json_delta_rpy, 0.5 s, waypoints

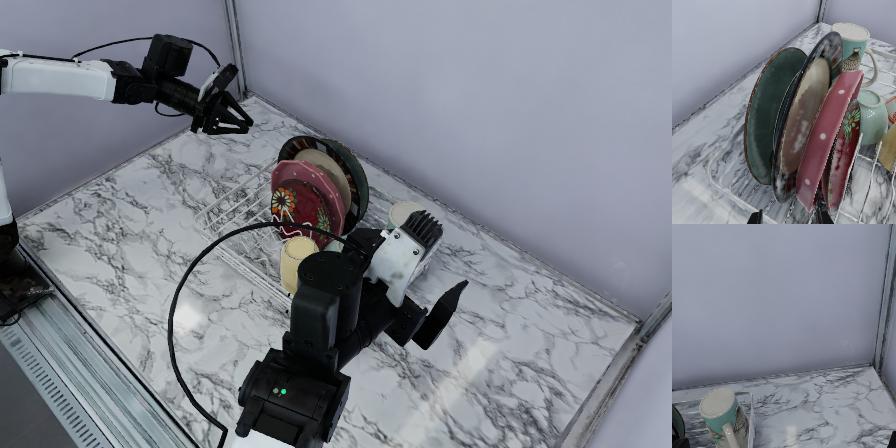R 324 -338 382, 99 1 -13, -1 -99 -16, 93. L 476 197 225, 47 -80 -36, -84 -54 10, 27. Camera -30 -529 865, 50 46 -73, 68 -73 0

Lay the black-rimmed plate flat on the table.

{"left": {"position": {"x": 31.3, "y": -23.1, "z": -29.2}, "rotation": {"roll": 5.0, "pitch": -5.4, "yaw": -12.9}, "grip": 0.28}}
